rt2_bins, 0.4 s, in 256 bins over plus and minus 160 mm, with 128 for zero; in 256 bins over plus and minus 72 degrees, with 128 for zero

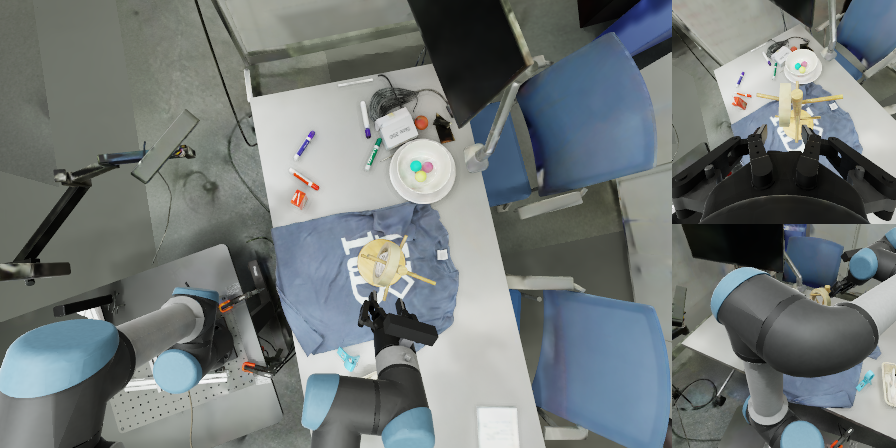R 554 2 372, 21 47 -86, 78 -60 -14, 54. Camera 492 162 1084, 2 6 -100, 94 -35 0

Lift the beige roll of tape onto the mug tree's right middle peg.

0 137 150 89 128 128 127 93
